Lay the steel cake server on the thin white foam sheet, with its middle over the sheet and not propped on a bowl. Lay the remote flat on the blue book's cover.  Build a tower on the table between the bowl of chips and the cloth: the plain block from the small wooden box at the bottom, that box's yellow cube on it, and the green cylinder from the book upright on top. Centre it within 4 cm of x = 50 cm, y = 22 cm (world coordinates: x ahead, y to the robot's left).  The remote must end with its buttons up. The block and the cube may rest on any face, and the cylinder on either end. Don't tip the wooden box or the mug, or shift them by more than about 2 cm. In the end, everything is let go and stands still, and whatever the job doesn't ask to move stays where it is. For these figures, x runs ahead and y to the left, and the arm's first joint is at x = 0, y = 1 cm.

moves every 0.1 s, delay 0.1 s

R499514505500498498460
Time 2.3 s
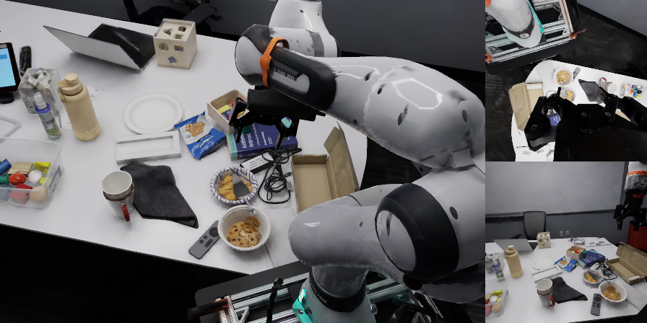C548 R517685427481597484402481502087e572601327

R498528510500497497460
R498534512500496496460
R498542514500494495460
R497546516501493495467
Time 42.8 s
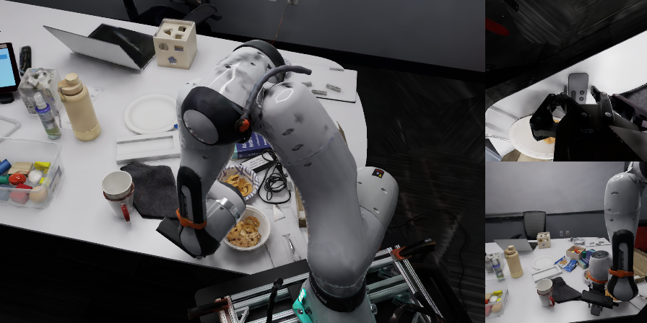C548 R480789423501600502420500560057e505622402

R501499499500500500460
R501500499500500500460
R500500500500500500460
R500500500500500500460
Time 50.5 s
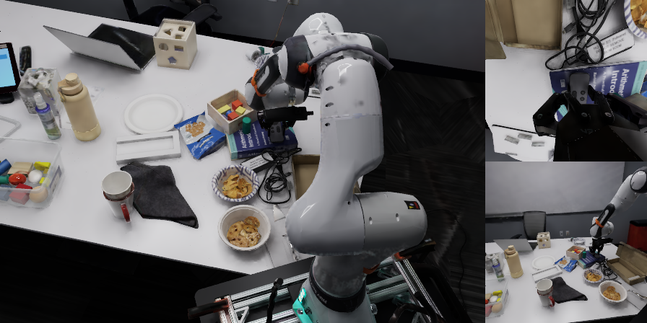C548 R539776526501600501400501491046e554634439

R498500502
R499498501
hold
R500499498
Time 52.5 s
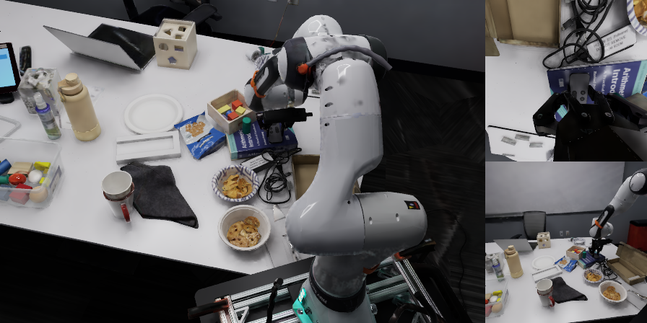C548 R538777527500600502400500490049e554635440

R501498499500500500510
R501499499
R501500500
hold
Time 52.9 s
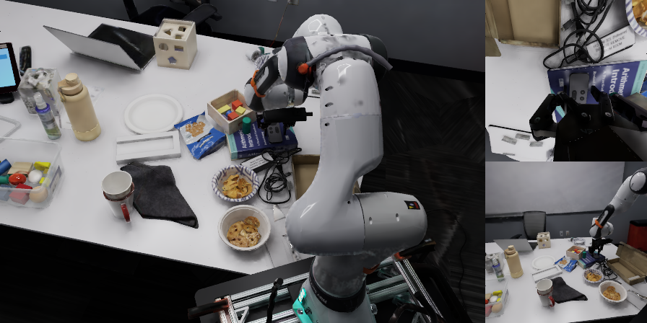C548 R538777527500600502400500490063e554634440

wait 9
R499483499
R500464498
R498443498500498500500
R496427496499497500500
R486436501497490500488
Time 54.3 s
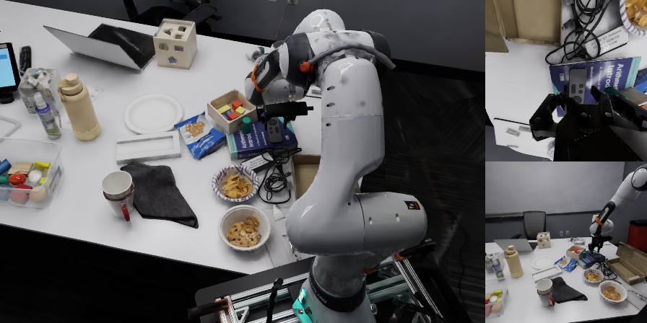C548 R538769529500600504401500489062e554630437

R477452507497484499488
R479474507497485499490
R475493515497483499500
R473504523497480498500
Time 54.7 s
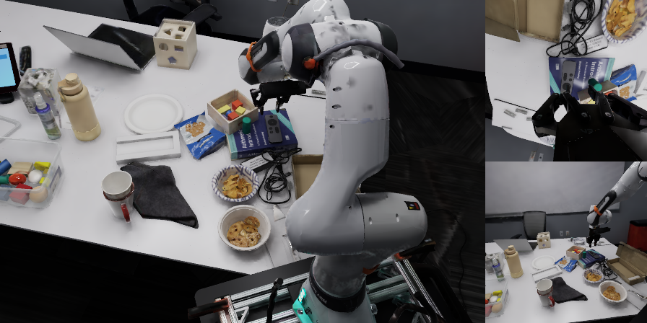C548 R532753531498600503403499476050e554623433

R479508523498484497500
R476511529498482497500
R473512532498480497500
R479510528499484497500
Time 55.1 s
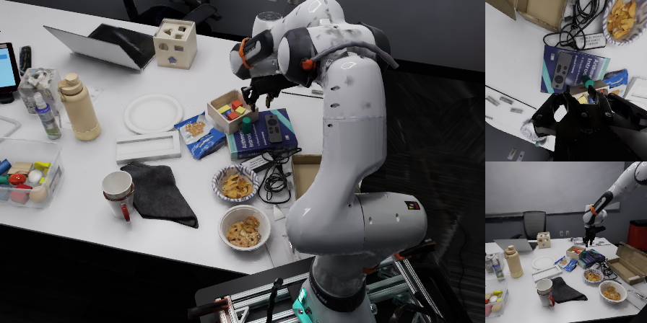C548 R524753535498600501409498459050e552628436

R478510529499485497500
R480510528499485497500
R481509527499485497500
R485508524499488497500
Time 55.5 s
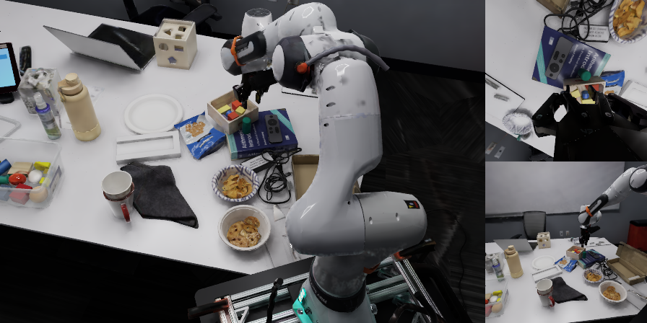C548 R517755541497600501417498445050e550635439

R488508521499490497500
R490508519499492497500
R492508517499493496500
R493507515500494496500
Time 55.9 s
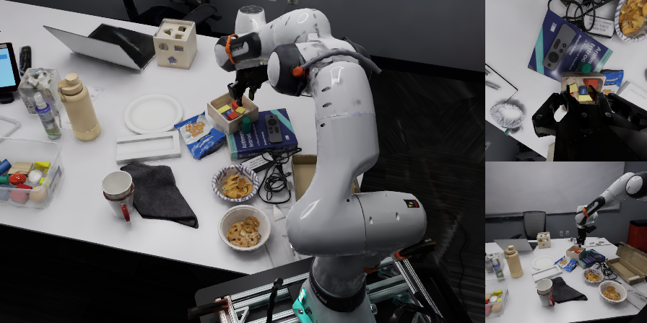C548 R512755545497600500423498436050e548641442

R494507514500494496500
R494506513500494497500
R495506512499495497500
R497506511499496497500
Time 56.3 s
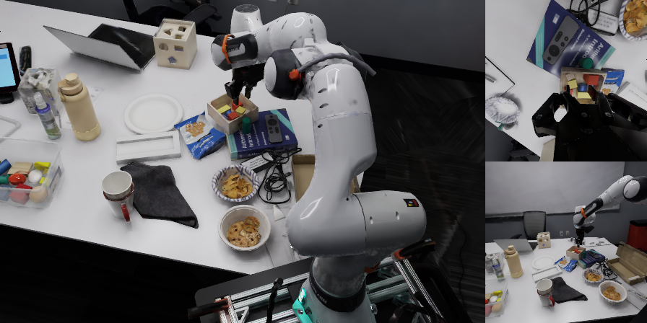C548 R509756548497600500427498432050e547645443

R499506509499497496500
R501506507500499496500
R502505506500499496500
R503505505500500497500
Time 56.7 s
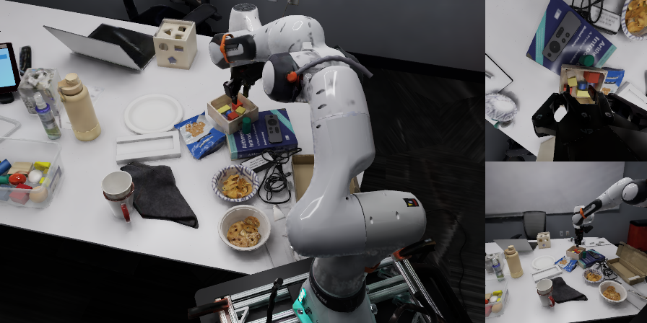C548 R508756549498600499429498430050e546648444

R503504505500500497500
R502504504
R501502503
R500501502
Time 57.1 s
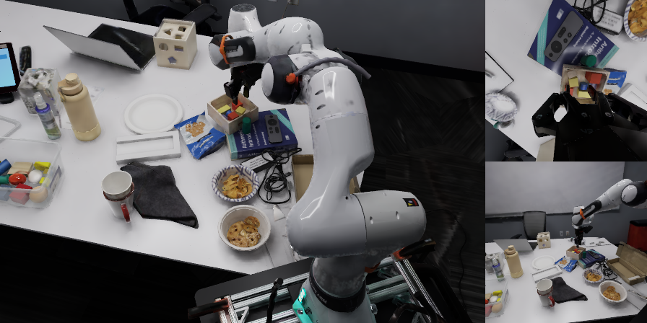C548 R508757550499600499430499429050e546649444

hold
hold
hold
hold
